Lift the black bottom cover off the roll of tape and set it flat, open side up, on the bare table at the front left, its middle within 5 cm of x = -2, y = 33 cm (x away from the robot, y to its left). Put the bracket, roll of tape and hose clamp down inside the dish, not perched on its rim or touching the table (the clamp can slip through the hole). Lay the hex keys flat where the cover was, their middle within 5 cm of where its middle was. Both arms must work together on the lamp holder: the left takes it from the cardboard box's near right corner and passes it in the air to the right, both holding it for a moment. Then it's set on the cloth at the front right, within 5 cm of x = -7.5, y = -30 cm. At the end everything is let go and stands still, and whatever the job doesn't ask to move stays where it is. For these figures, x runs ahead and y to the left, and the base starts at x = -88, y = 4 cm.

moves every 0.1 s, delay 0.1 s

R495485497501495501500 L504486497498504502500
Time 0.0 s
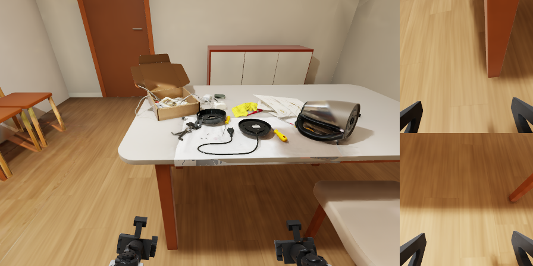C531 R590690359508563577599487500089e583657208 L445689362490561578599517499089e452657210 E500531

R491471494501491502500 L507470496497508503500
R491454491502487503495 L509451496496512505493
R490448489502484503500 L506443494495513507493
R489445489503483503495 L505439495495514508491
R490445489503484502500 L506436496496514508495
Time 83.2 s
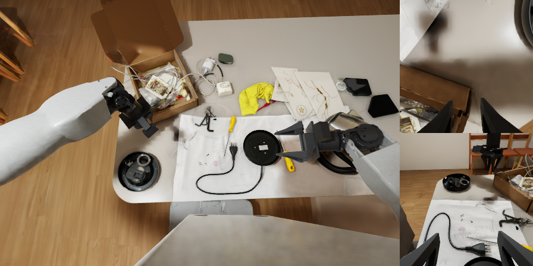C570 R556640292403525502502500600060e641615187 L452671324519598500424514436028e373591243 E500570

L516493524502503496500
L515495528501505496500
L517496534501505496500
L517493525502503496500
L516493523502504497504
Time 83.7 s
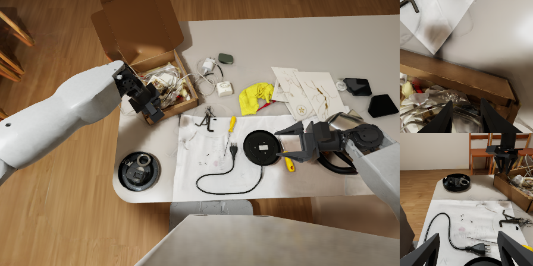C570 R556640292403525502502500600060e641615187 L462669338526597501421522442028e382597253 E500570

L517495528501505496500
L517496535501505496500
L516493525501503496500
L516493524502504496500
L517495527502505496500
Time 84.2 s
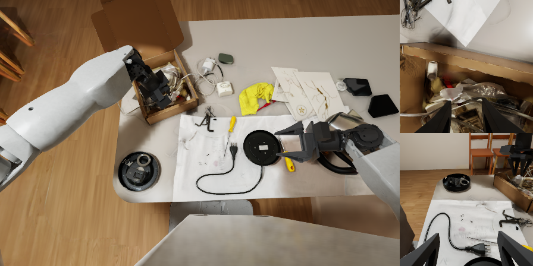C570 R556640292403525502502500600060e641615187 L469668349532595500418528450031e391601262 E500570

L516498534501505496500
L522503528501504496500
L522509519502503497500
L516514511
L507510504
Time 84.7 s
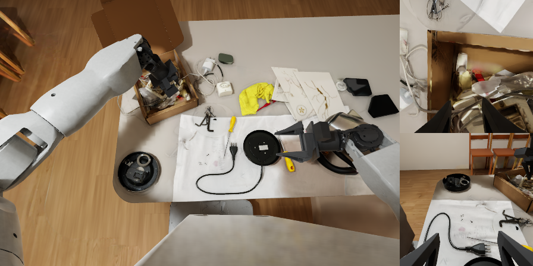C570 R556640292403525502502500600060e641615187 L477672360537593500417533454031e399604269 E500570

L504508502
L504508501
L503509501
L504508500
L504506500
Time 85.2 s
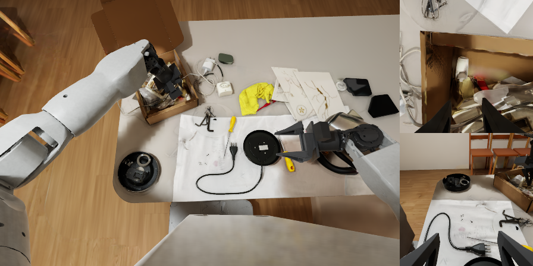C570 R556640292403525502502500600060e641615187 L479676361537593500417533454031e402606270 E500570

L503506500
L502506500
L503506500
L502504499
hold
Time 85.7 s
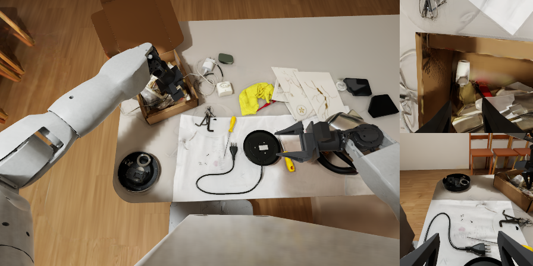C570 R556640292403525502502500600060e641615187 L480679361537593500417533454031e404608270 E500570

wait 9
L500498501
L500498501
hold
L501498500
L501498500
L500498500
L500498500
L500498500
L500498500
L500498500
L500498500
L500498500
hold
hold
hold
L505507500500503499500
L511513500499505499500
L512515499499505500500
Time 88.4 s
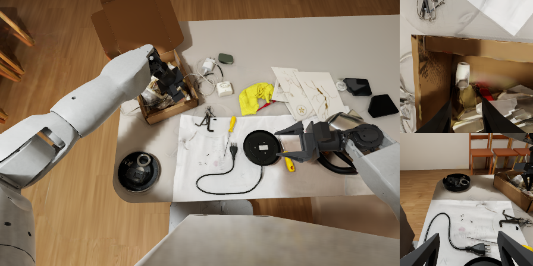C570 R556640292403525502502500600060e641615187 L481683361538593498416533457031e406609271 E500570

L512511499500503499500
L508509500
L503508500
L502507501
L504506500
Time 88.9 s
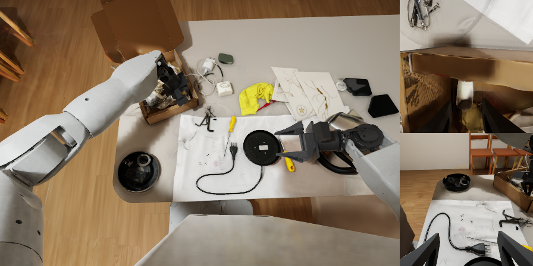C570 R556640292403525502502500600060e641615187 L485688360538593498415534459031e410610272 E500570

L504506499
L504506498e502496504
L504507498e502495505
L500503500500501501495
L500500500 B500500500
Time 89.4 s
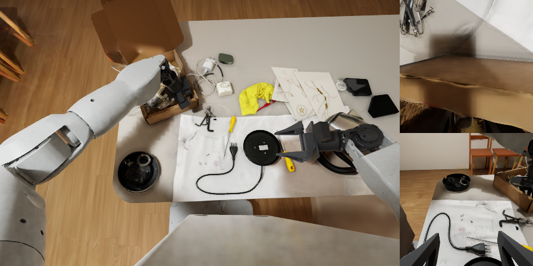C570 R556640292403525502502500600060e641615187 L487692359538593497414533460029e411611273 E500570

L500500500500500500504
L500499500500500500505
hold
hold
hold
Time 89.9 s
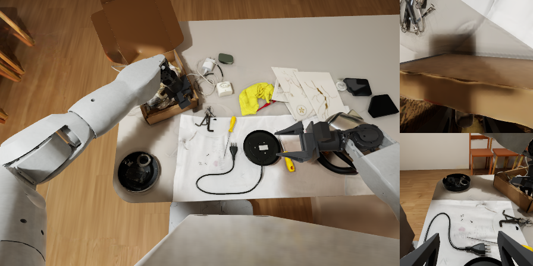C570 R556640292403525502502500600060e641615187 L487692360538592497415534460031e411611273 E500570

L499499500500500500495
L499499500500500500495
L500499499500500500490
L500499499500500500490
L500499500500500500490
L500498500500500500491
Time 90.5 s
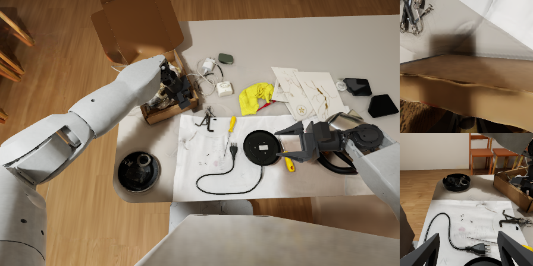C570 R556640292403525502502500600060e641615187 L487692359538593497414534460018e411611272 E500570

L500498500500500500495
L500498500500500500495
L500498500500500500495
L500498500500500500505
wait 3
L494484500
L488470501
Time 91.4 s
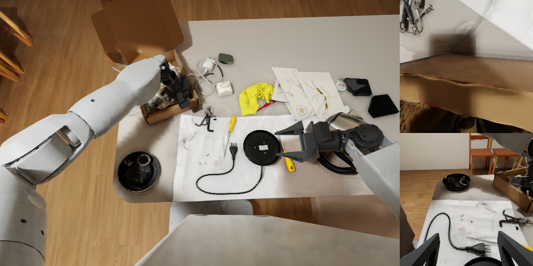C570 R556640292403525502502500600060e641615187 L487692359537593497414533461018e410610272 E500570

L482452503
L473444506
L484442497502501496500
L498445486503503491500
L512466474502505489500
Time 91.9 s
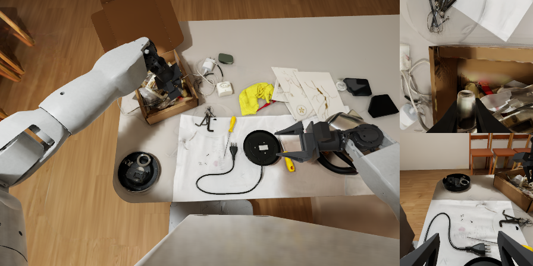C570 R556640292403525502502500600060e641615187 L481669358541591497415537462018e400604270 E500570

L518486468502506490500
L521496465501506491500
L514497476500504494500
L514493480501503493500
L518490477502504491500
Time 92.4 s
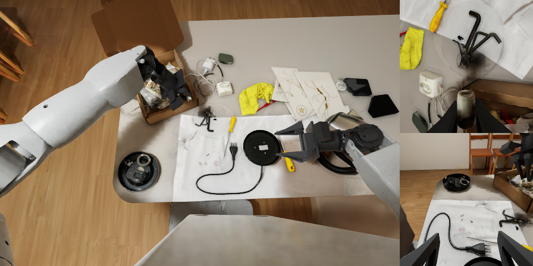C570 R556640292403525502502500600060e641615187 L491663344556582495420552470018e393603263 E500570

L520488473502505490500e490496488
L513494479500504494500e492495494
L512495479501504494500
L518489477502504491500
L522488471502505489500
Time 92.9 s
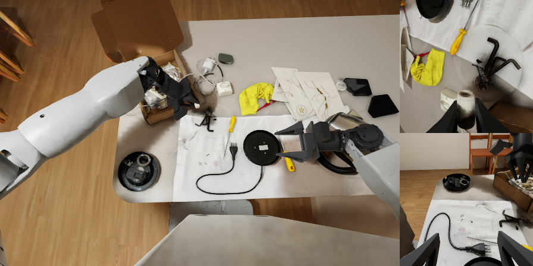C570 R556640292403525502502500600060e641615187 L499659335566574493426563476018e390603259 E500570

L514494479501504494500
L513496479501504494500
L518491476501504491500e495497494
L523488470501505489500e495497493
L513493480501504495500
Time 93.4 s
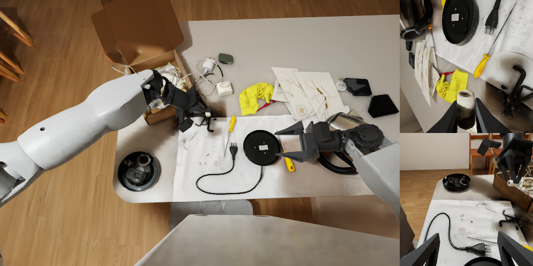C570 R556640292403525502502500600060e641615187 L508655323577563490436575483018e389605254 E500570

L513493482502504494500
L518489478502504491500
L523488471502505489500
L516494477500504493500e499498498
L515496478500504494500e499497500
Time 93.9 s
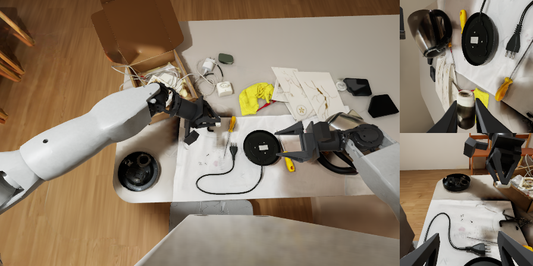C570 R556640292403525502502500600060e641615187 L516651312584552486446584489018e388607251 E500570

L519489479502505492500
L522482479504505489500
L515490482501503493500
L520494479500503493500e504501502
L526493477501505491500e507503505
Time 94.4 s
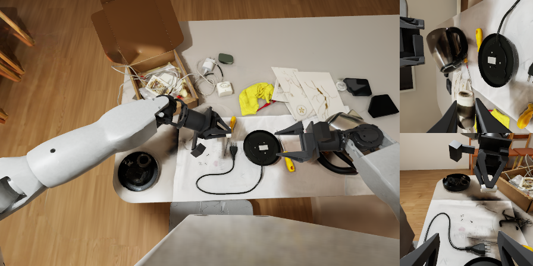C570 R556640292403525502502500600060e641615187 L524648302589541481457590494018e389609249 E500570

L527489480502505491500
L521487490502503493500
L519491493501502495500
L519496494501502496500e509501511
L520495496501502495500e509499514
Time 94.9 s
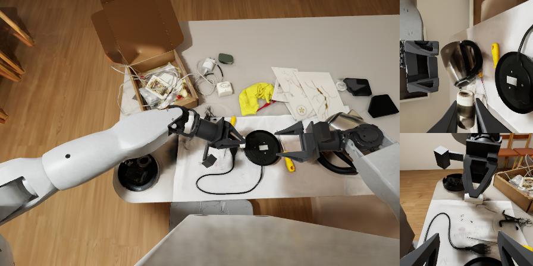C570 R556640292403525502502500600060e641615187 L535646293592531476468595498018e393612250 E500570

L515496499501502497500
L511493506
L510494504501500498500
L509496501e503495511
L508497500501501498500e502493513
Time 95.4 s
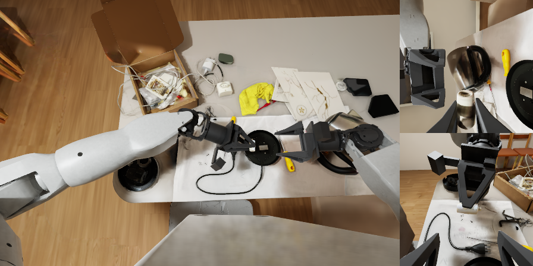C570 R556640292403525502502500600060e641615187 L541646291593527474472596499018e397613254 E500570

L507496502
L508494505501500498500
L506495503
L503497502e500494507
L500497502e498492507
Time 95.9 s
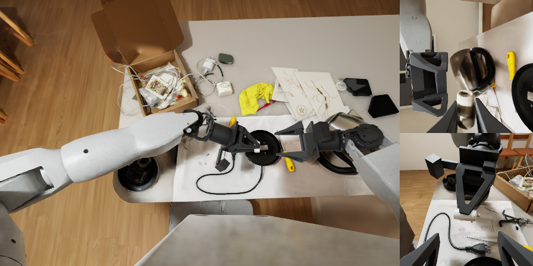C570 R556640292403525502502500600060e641615187 L545645290593524473475597499018e398612257 E500570

L499496504
L500496504
L500497503
L500497501
L500498501
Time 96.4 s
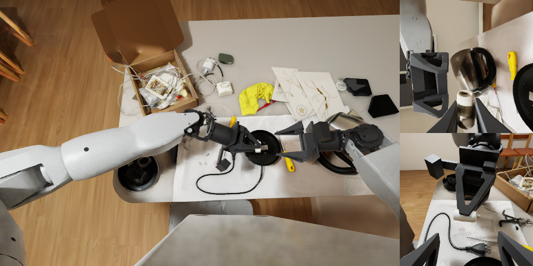C570 R556640292403525502502500600060e641616187 L545645290593525473474597500018e398612259 E500570

L500498501
L500498501
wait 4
L500498500
L500498500
hold
hold
hold
L500498500
hold
hold
hold
L500498500
hold
hold
R489503500500502500500
R481507500499503499500
R478507498499503500500
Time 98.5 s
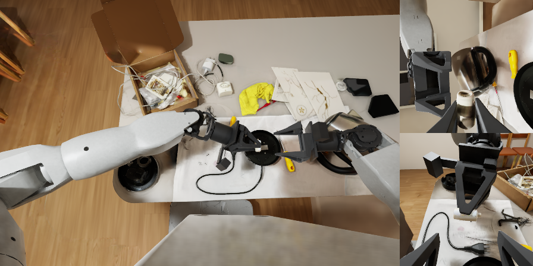C570 R554641292404526503504500600060e640616187 L545645291593525473474597500018e398611259 E500570

R482502499
R486501501
R489500502
R491499502
R492500501499501500500
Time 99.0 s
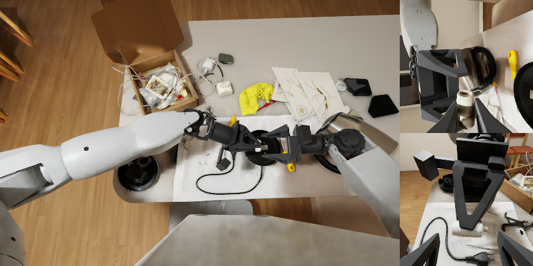C570 R546644291404526505505501600060e636620187 L545645291593525473474597500018e398611259 E500570

R492500501
R492500500
R492499500
R495498501
R498498501501500500495
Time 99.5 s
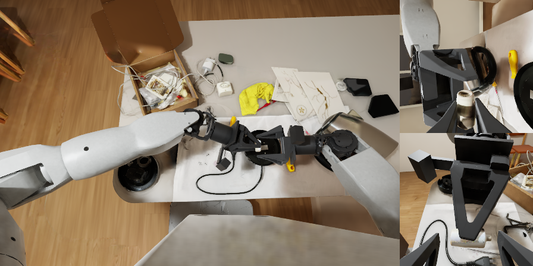C570 R543645292404526506506502600060e634621187 L545645291593525473474597500018e398611259 E500570

R499498501501500500495
R499498500500500500492
R499498501500500500492
R500498501500500500492
R500498500500500500492
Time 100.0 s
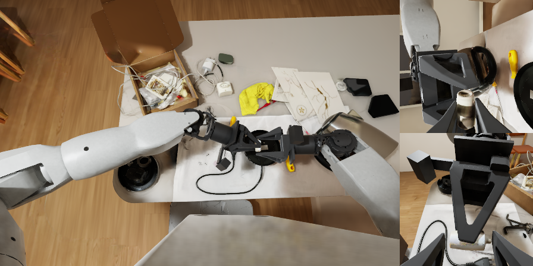C570 R543645292404526506506502600047e634622188 L545645291593525473474597500018e398611259 E500570

R500498500500500500492
R500498500500500500492
R500498500500500500492
R500498499500500500492
R500498499500500500495
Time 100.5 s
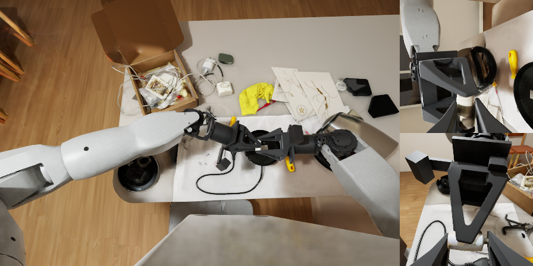C570 R543645292404526506507502600038e634622188 L545645291593525473474597500018e398611259 E500570

R500498500500500500506
R500498500
R500498500
hold
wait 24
L500498500500500500519
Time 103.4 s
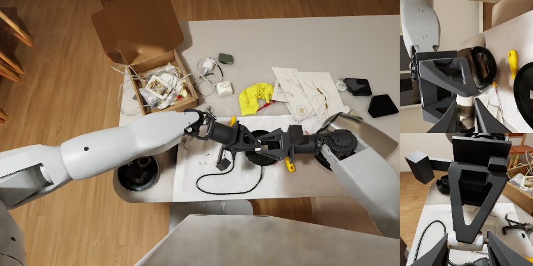C570 R543645292404526506507502600038e634622188 L545645291593525473474597500018e398611259 E500570

L500498500500500500519
L500498500500500500513
hold
hold
hold
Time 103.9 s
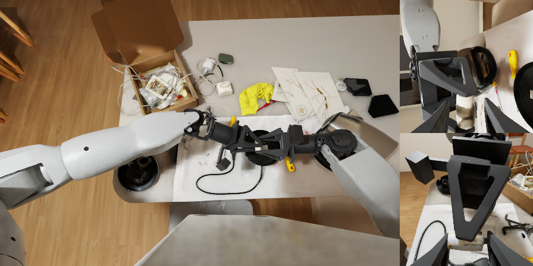C570 R543645292404526506507502600038e635621188 L545645291593525473474597500035e397611259 E500570

hold
R515497498500500498500 L489496502
R530495496500500496500 L479493505
R537504492500500489500 L471493508500500501505
R536515487499499483500 L469490509501500500505
R522512488499499487500 L480492506e484479503
R520512488499499487500 L479494505e484477504
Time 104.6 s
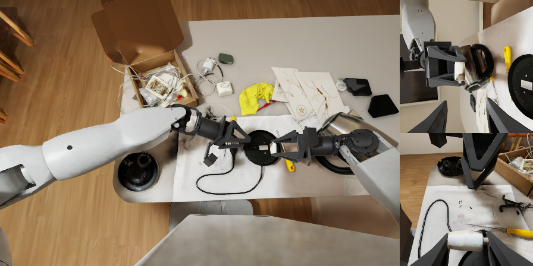C570 R555647289408540505506500600038e643613185 L535643294593524473475597499039e391606257 E500570

R524515488500499484500 L474491508
R530518485499499480500 L469486512501499500506
R532519485499499480500 L466491510500500501506
R530518485499499480500 L479494505
R530519485499499480500 L493497502e494485505
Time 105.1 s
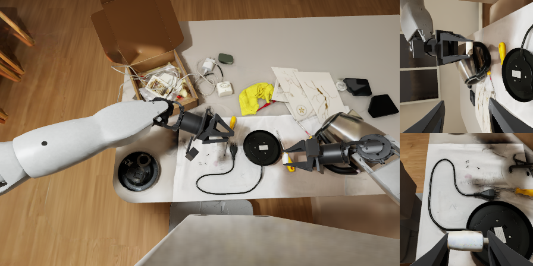C570 R568656283424565504505500600038e652601184 L522640298593525473474597500044e383597256 E500570

R530518485499498480500 Le497487509
R530517485499498481500 L501497502
R530517485500499481500 L501494505
R530517485500499480500 L501497500
R529518484499499480500 Le498490507
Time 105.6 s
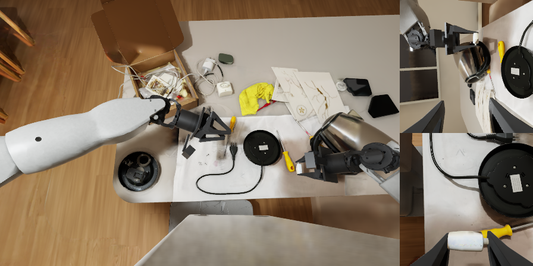C570 R582666276451587502504499600038e660589184 L521639299593525473474597501044e382593258 E500570

R530516486499498481500 Le498488508
R527520487499498482500 L500497502
R526524487500499483500 L501493506
R516516493500500490500
R509519501501500496500 L499502496e498489506
